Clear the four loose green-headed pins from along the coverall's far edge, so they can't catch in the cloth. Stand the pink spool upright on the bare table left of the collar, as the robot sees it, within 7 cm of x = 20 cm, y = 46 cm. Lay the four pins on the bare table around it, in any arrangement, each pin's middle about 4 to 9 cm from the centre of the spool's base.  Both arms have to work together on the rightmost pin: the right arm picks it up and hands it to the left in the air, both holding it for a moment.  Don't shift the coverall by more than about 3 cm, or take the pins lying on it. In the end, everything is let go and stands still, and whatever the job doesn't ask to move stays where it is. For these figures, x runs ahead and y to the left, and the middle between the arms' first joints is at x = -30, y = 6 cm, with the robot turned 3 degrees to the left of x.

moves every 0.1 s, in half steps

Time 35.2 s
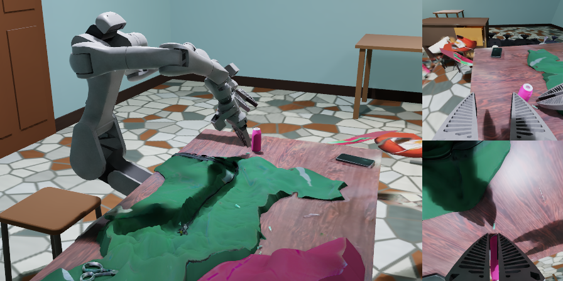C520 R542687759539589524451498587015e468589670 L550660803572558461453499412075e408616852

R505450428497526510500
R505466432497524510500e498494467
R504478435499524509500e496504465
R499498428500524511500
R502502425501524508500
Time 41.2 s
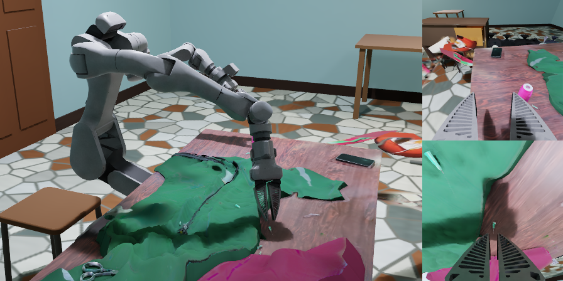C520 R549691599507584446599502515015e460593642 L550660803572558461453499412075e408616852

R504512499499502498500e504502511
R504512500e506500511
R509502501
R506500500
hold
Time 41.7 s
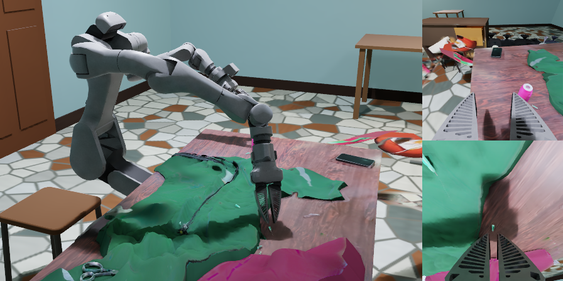C520 R549693599507583445599501515015e461594644 L550660803572558461453499412075e408616852

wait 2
R502506499
R502510499
R498514501500500500496
R498514501
R499510498
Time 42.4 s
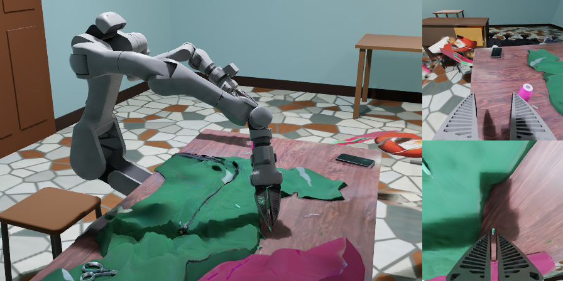C520 R549696599507583445599501515011e461596644 L550660803572558461453499412075e408616852

R501508497
R501510497
R500508500
R500506500
hold
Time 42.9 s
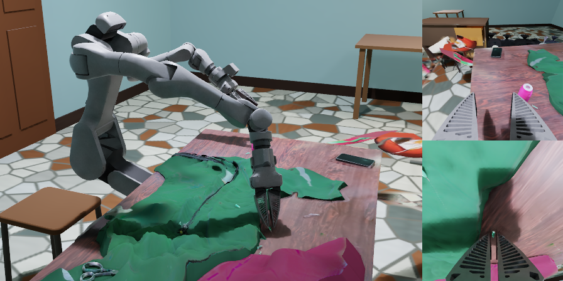C520 R549698599507584446599501514011e461598645 L550660803572558461453499412075e408616852

hold
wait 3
R501500497
hold
R500502500
R500504500
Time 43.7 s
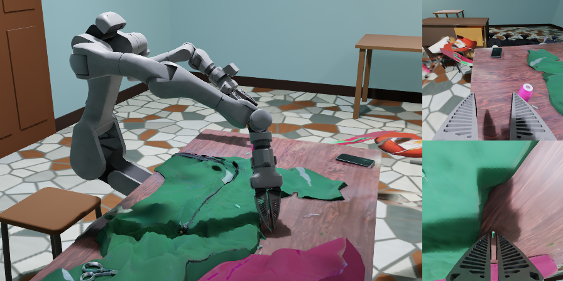C520 R549698599507583445599501514011e461598645 L550660803572558461453499412075e408616852

hold
hold
R500502500500500500495
R500502500500500500495
R500502500500500500495
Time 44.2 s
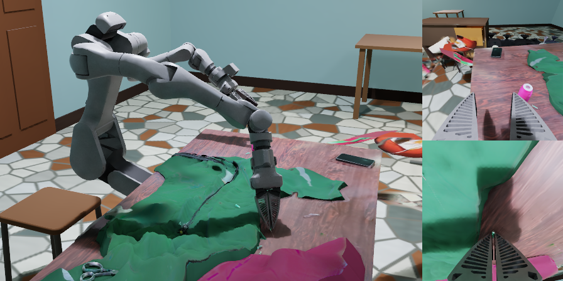C520 R549698599508583445599501514003e461599646 L550660803572558461453499412075e408616852

hold
hold
hold
R498502501500500500507
hold
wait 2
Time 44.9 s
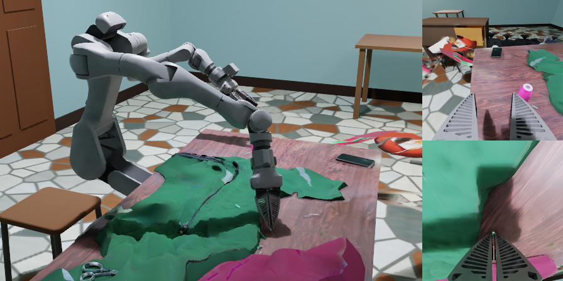C520 R549698599508583445599501515003e461598645 L550660803572558461453499412075e408616852

hold
R500482500
R502462499
R503444497
R502442495
R500462496
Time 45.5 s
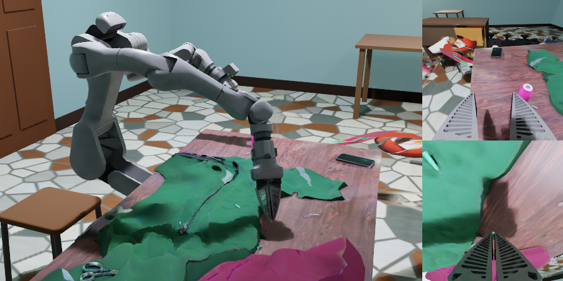C520 R550690599508583445599501516003e461591643 L550660803572558461453499412075e408616852

R500482496
R499494496
R497496499
hold
hold
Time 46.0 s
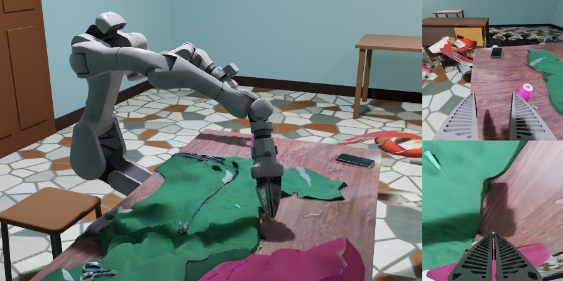C520 R550689599508583445599501515003e461589642 L550660803572558461453499412075e408616852

R499496496
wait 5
R502470533506486504500
R502440570512474510500
R504448581512470509500
R503472582509472507500
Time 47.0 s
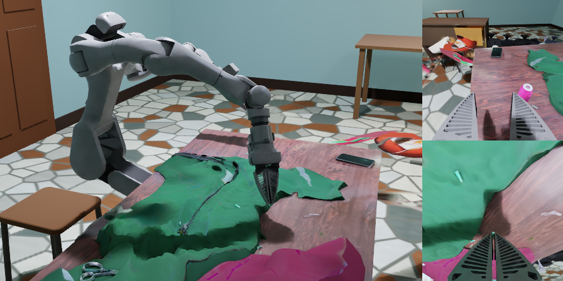C520 R549681610510587451596505529003e460577639 L550660803572558461453499412075e408616852

R500488581509474507500
R500492581508474505500
R500496581508474505500
R498498582508474505500
R501498555505484502500
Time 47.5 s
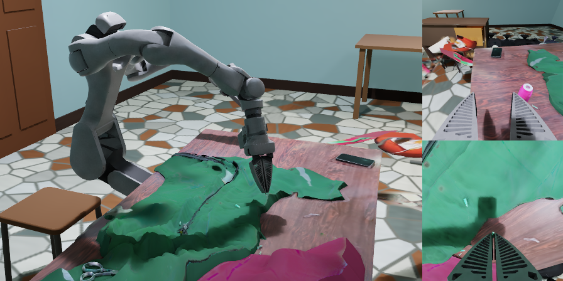C520 R547681628514590460588508547003e459570639 L550660803572558461453499412075e408616852

R499498556505484502500
R500498570507478502500
R499498584508472504500
R499498556505482502500
R500498558505482502500
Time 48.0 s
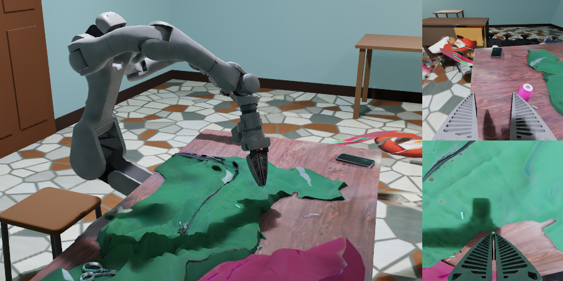C520 R546681641517593466580508559003e459566640 L550660803572558461453499412075e408616852

R499500573505478502500
R496500587507474502500
R498498558504482500500
R498498558504480500500
R497498573504476500500
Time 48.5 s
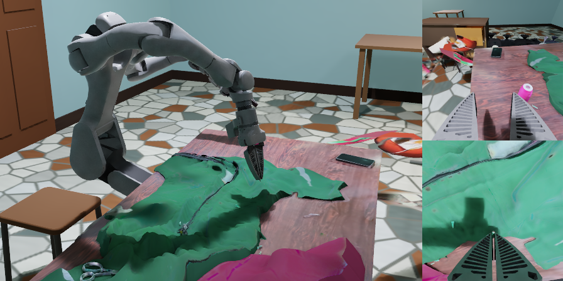C520 R544681656520594472570506572003e459563641 L550660803572558461453499412075e408616852

R494500588505474502500
R498500558504482500500
R496500559504480500500
R495498572504476500500
R493498586504472500500
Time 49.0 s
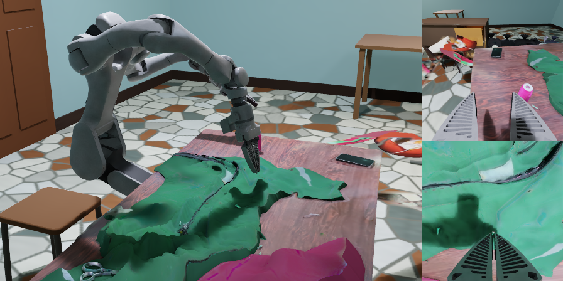C520 R543681669523595479558504581003e459562643 L550660803572558461453499412075e408616852

R495500557504482500500
R494500560504482500500e503506503
R495500574504476499500
R486506584504474500500
R490506559504482500500
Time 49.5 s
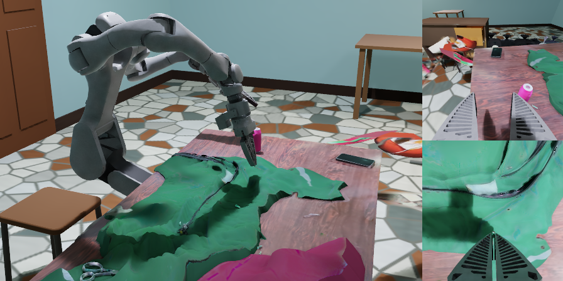C520 R542680686527595486543501590003e461562646 L550660803572558461453499412075e408616852

R490504559504482499500
R489502574504476499500
R489500587504472499500
R494500558502482499500e505510509
R492500558504482499500e507512506
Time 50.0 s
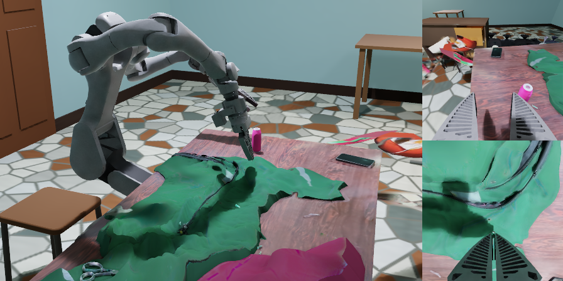C520 R541680699530595492529499596003e462562649 L550660803572558461453499412075e408616852

R488504571504478499500
R484504585504472499500
R486504561502480499500
R486506561502482499500
R487504575503478497500
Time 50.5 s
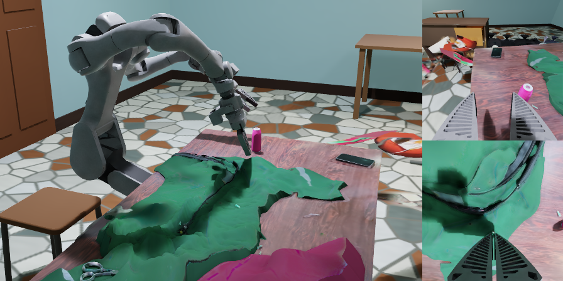C520 R539681712533594498514497599003e463563652 L550660803572558461453499412075e408616852

R484504589505472496500
R486504561503482497500e506516511
R485504559501482497500e507518512
R487504569503478497500
R484504585503474497500
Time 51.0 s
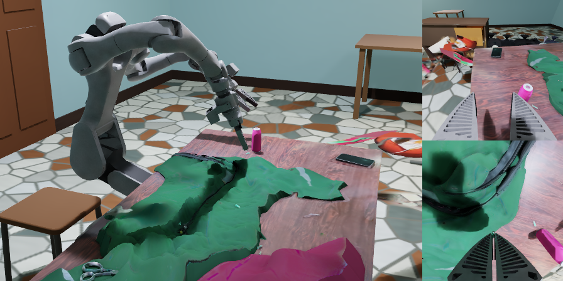C520 R537681729537593507495495600003e465565657 L550660803572558461453499412075e408616852

R487504558501482497500
R486504561500482496500
R486502573502478495500
R484502589504474494500e509526524
R488502560503482497500e507526512
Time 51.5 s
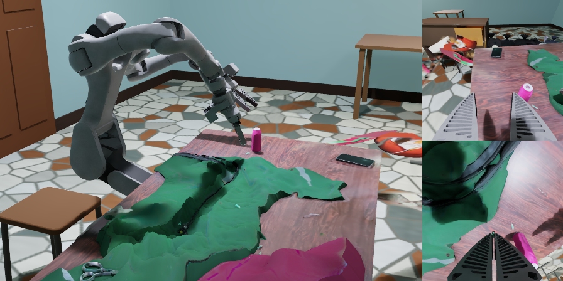C520 R536680745540591514479494598003e467567663 L550660803572558461453499412075e408616852

R482506556501484497500
R487504569500480494500
R482502585501476491500
R483502559500482496500e506530517
R488510560502482495500e505540513
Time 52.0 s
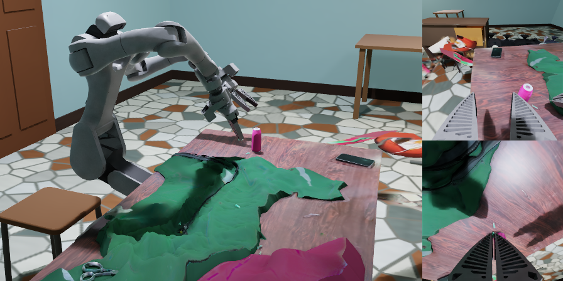C520 R534680758542588520466496594003e468571668 L550660803572558461453499412075e408616852

R489526564502476493500
R483528575501474491500
R485540552499478492500
R491544540500482494500e502558510
R496540529500486496500e501562502
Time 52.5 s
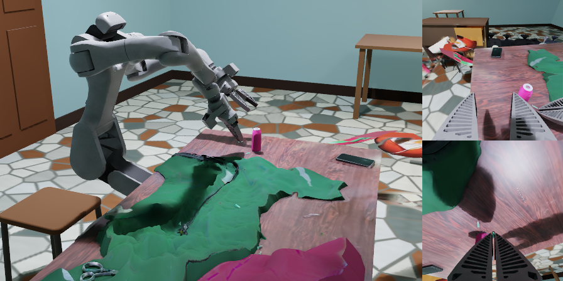C520 R535688770546584528449500586003e469581673 L550660803572558461453499412075e408616852

R489536523502490499500
R491528521501492497500
R492524518499492498500
R494518517501492497500e498538501
R495516510e496542495
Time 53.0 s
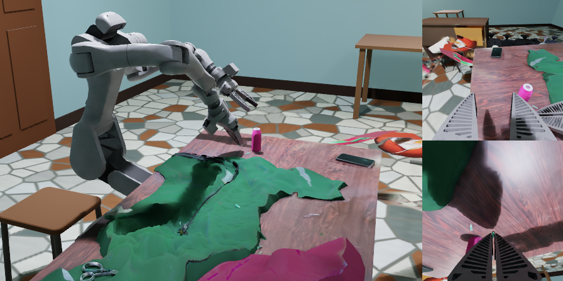C520 R535693773547583531444501583003e469588674 L550660803572558461453499412075e408616852

R489518506
R492514507
R495512508
R495514510e495532504
R496510506e494534502
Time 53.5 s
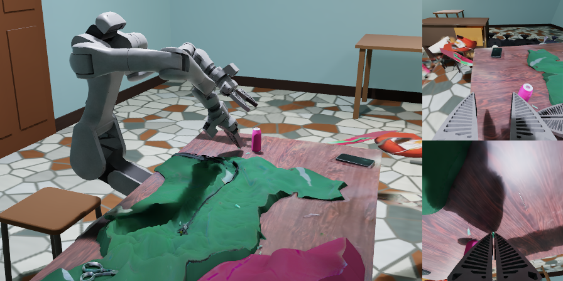C520 R535696774547583531443501582003e468594674 L550660803572558461453499412075e408616852

R491508505499500503514
R494504502499500503513
R492500507501498502508
R490500508
R491500510
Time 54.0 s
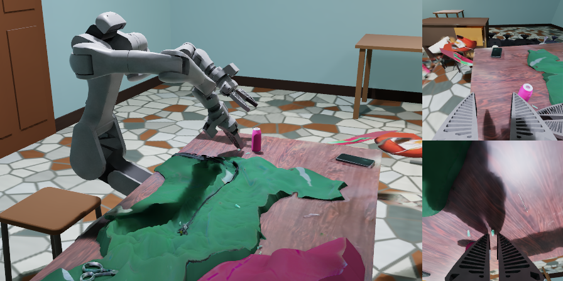C520 R534697774546583530444501583015e468596673 L550660803572558461453499412075e408616852

R494500507
R497500503
hold
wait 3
R498472488501504502500
R495444476500510504500
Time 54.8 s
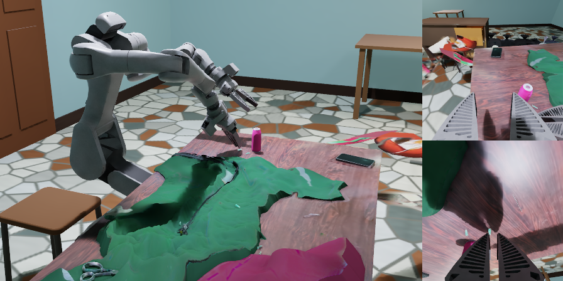C520 R533695775545584531444500583015e468595673 L550660803572558461453499412075e408616852

R500430464498514505500
R503456473499508503500e501488480
R504470458500512504500e499498473
R500478436497520510500
R499472428498522511500
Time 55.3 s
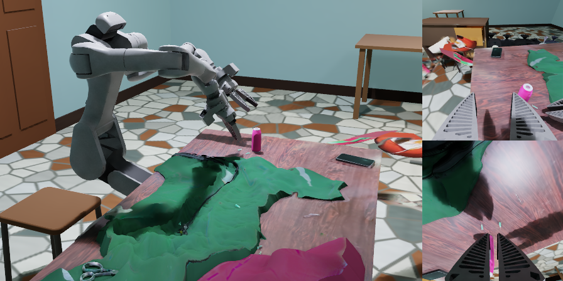C520 R532683764543587524456497590015e468590666 L550660803572558461453499412075e408616852

R504480452500514504500
R507492449500512504500
R507496433498518507500
R511494419498522507500
R509494448499514503500e493506469
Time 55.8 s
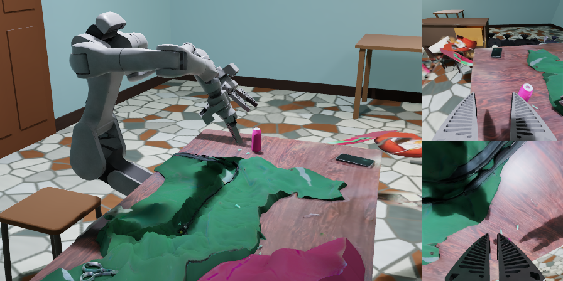C520 R532681750541590518468496595015e467588657 L550660803572558461453499412075e408616852

R508496446499514503500e491508469
R501502434498518507500
R503502420499522509500
R507498449500514504500
R506496447499514503500
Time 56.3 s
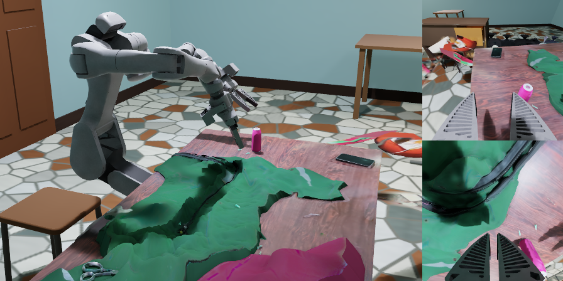C520 R533682737539591513479495598015e465589650 L550660803572558461453499412075e408616852

R503496433500518504500
R506498419498522505500
R507498444497516503500
R505500445499516503500 L506498470497500503500
R502502429497520503500e487476471 L512498440496502506500
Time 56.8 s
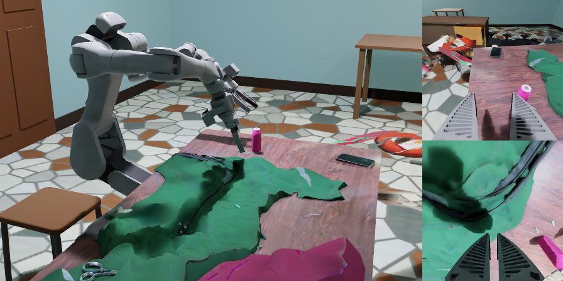C520 R533681724537593507491495600015e462588644 L550660801571558461453498412075e409616852

R504502413496522506500e486472467 L515494426494504507500e557506505
R509494443498514501500 L514490452e537492508
R506496442498516501505 L514494457497502503500
R502502429497520503505 L514498439494502507500
R503502416495522504500e484476474 L519494429494502507500
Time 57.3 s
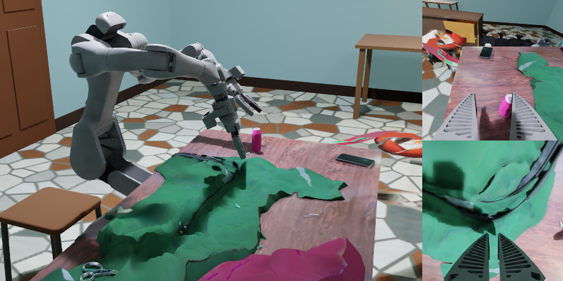C520 R534682706534594499508498600019e459585637 L553661784566560455451490413075e422618852

R504500441497516503500e490470484 L516490456e541476508
R508492446498516501500 L516488456497502503500e539462513
R507496431498520501500 L515498441496502508500
R503500416497522503500 L519494429494502507500
R501500440497516503500 L518488457
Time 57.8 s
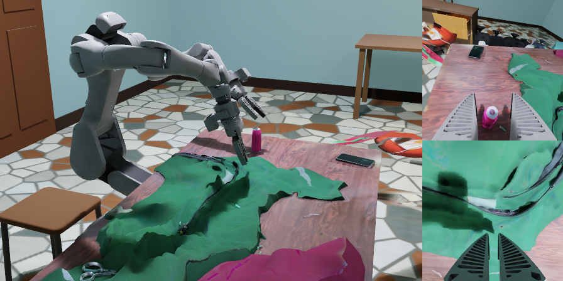C520 R534681693532595494520499598019e456581632 L556660770562562452451483415075e434615853

R503500439496516501500e491474488 L516488456496502501500e537468503
R501502427496520501500e488470485 L511494438494502507500e550460503
R509492420496522500500 L513498431494502507500
R505494445497516499500 L516492456
R502498442496516500500 L514490457496502501500
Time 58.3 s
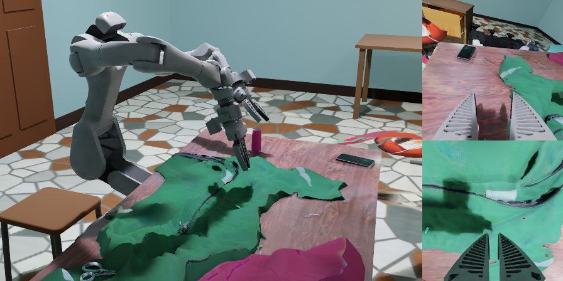C520 R535681677530595487534502594019e453577628 L558660755558562448450477417075e445609852

R501500427496520501500e489482487 L509496437494502507500
R501500416496522501500e487478488 L512492429494502507500
R507492444497516499500 L516486456
R505494445497516499500 L514486457496500500500
R504498428496520500500 L505498438493500505500
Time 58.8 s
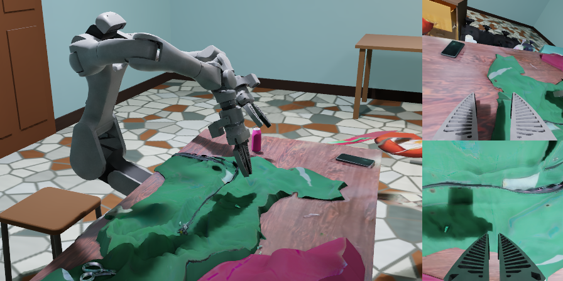C520 R535681662527594481546505588019e450575626 L558662740553563444450470419075e456604849

R501498415494524500500 L508494429493502505500
R499498441496516500500e494480496 L516482456e534516481
R499500441496516500500e494478496 L516480456496500500500e532534478
R507492431495518498500 L502496435491502505500
R507494421495522498500 L503490427491502505500
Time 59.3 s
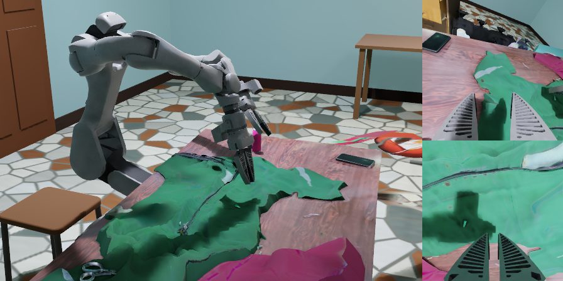C520 R536681647524594474559507581019e448573624 L557664725548564440450463421075e466607843

R499498441497518499500 L512482451494500502500
R498500441497516499500 L511480449492500501500
R496502427495520498500e494486496 L503496437491500505500
R499500415493524498500e495486498 L500498423492502507500
R508490446495514498500 L506486447492500503500
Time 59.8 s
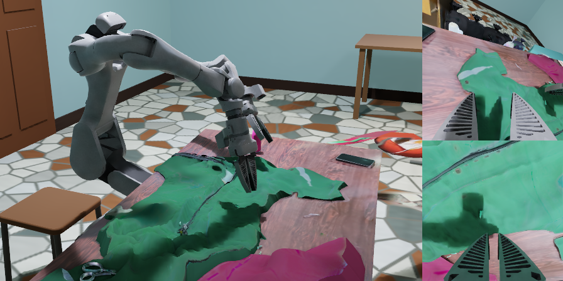C520 R536682632521592468570509571019e446572622 L557665711544563436452457424075e474613836

R503494444495514498500 L503486445492502503500
R497498429495520498500 L497502435494502507500
R499498415494524496500 L498500424492502507500
R494504443495516498500 L500492447492502503500
R494504443495516498505e500492500 L500494449494502502500
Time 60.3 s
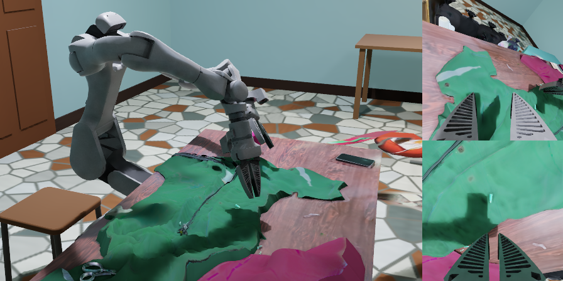C520 R537681619520591462578509562019e445573621 L556665698541562433452452427075e480619828

R495502427495518498505e501492502 L499502434494502507500
R504492420493520494500 L500500423492502507500
R503494445494514496500 L502494448495500504500
R499500445495516498500 L500496449495500504500
R496504431494520496500 L499502434494500507500
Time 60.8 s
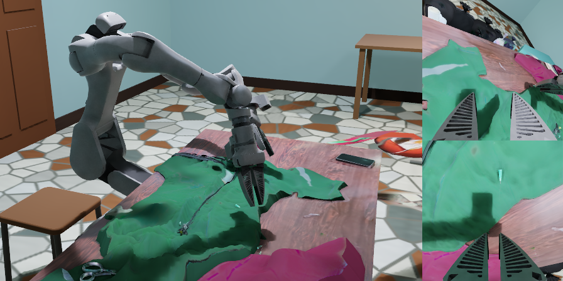C520 R538681603517588456586509550023e446573621 L554668682536561429454445430075e486624817

R493504417493522494500 L498502424492502507500
R492504443495514498500 L500496449493502505500
R496502442495514498500 L500496447493502505500
R497502429494518496500 L497502435494502507500
R494504419493520494500e506512504 L494502421492502507500
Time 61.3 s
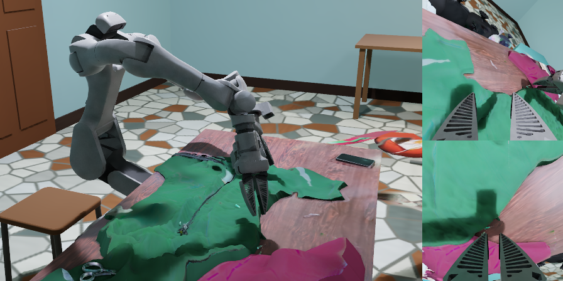C520 R538681586514585450592507538023e446577621 L553670667531560426457440433075e490627805

R493504447494514496500e506504504 L499496445493500505500
R500498449494514496500 L497498446493502505500
R499500434493518494500 L497504435494502507500
R497504422493520492500 L497504422492502507500
R496506448496514495500 L499496445493502505500
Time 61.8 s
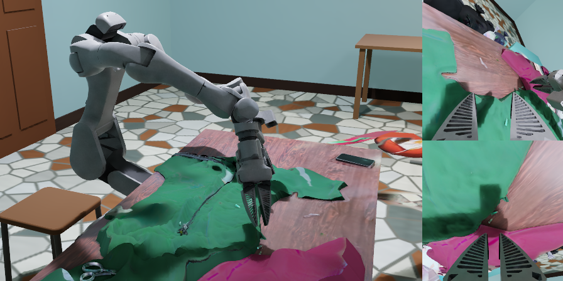C520 R538681571511582444597504525023e447582622 L552671652526557422459434437075e493628794

R500520464496514495500 L504506452495502504495
R504532471493516494500 L508516452495502504495
R505536473493514494500 L508516452494502507494
R503532480496512495500 L509512460495500504494
R502524482498510494500 L507510468497500503494
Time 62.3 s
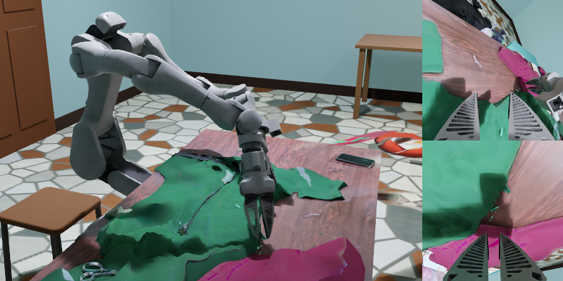C520 R539686564509579439599501516023e450590626 L554676643523556420461430440065e495627786

R502518489499508496500 L504504475497502503494
R500516494499506498500 L504498488498500501494
R500518500 L500498494499500498494
R500518504 L499500496499500498494
R500516504 L497500499500500500494
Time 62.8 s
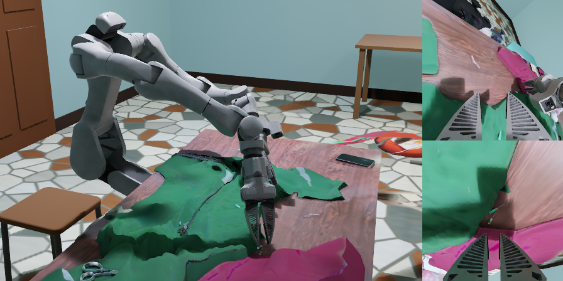C520 R540691562508578438599499512023e452596629 L554676640523555419461429441052e496626783

R499514503499502498500 L497500499500500500494
R501514502 L499500498500500500494
R501512502 L499500498500500500494
R500508500 L500500500500500500494
R500504500 L500500500500500500494
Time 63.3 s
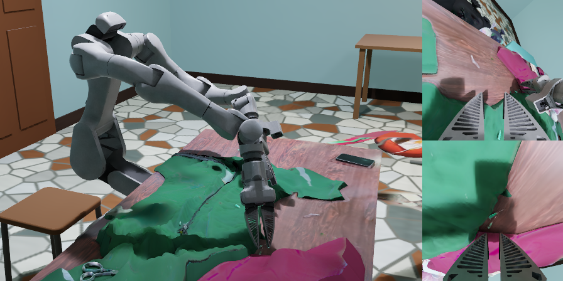C520 R540693563508578437599499512023e452598630 L554676640523555419461429441040e496626783

L500500500500500500494
L500500500500500500494
L500500500500500500494
L500500500500500500494
L500500500500500500494
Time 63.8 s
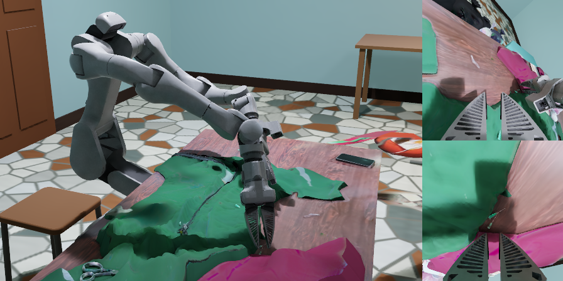C520 R540693563508578438599499512023e452599630 L554676640523555419461429441028e496626783

L500500500500500500494
L500500500500500500495
hold
hold
hold
R498506501
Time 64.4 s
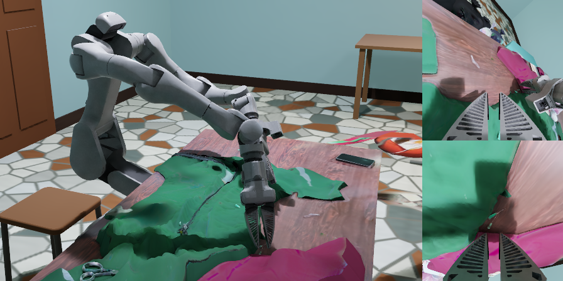C520 R540693563508578438599499511023e452599630 L554676640523555419461429441023e496626783

R498512501
R498514501
R498512501
R498508501
R499508498
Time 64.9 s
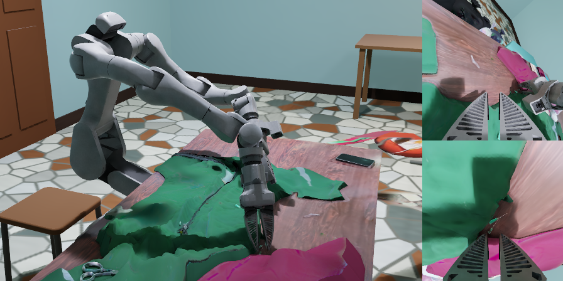C520 R539696563508578438599499511023e452600631 L554676640523555419461429441023e496626783

R499510498
R498508501
R499506503
R500504500
hold
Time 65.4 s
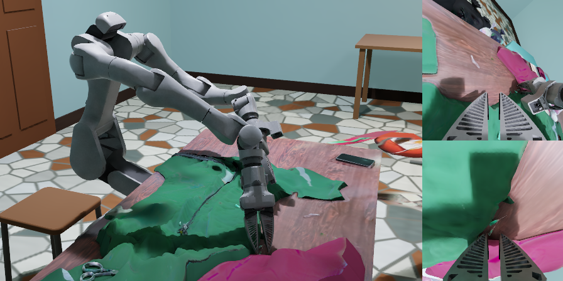C520 R539697563508578438599498511023e452602632 L554676640523555419461429441023e496626783

hold
hold
hold
R501502502500500500495
R500504500500500500495
R500504500500500500494
